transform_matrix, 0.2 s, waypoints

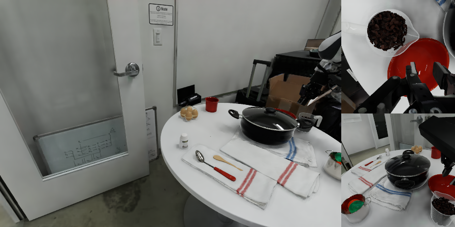R 576 -345 153, 18 25 -95, 38 87 30, 26. Camera 329 714 500, 72 -53 -46, -59 -81 1
matrix: -0.908 0.380 0.178 0.576 0.415 0.874 0.251 -0.345 -0.060 0.301 -0.952 0.153; gripper: 0.026

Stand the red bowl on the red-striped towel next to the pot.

matrix: -0.896 0.405 0.184 0.591 0.444 0.843 0.303 -0.382 -0.033 0.354 -0.935 0.127
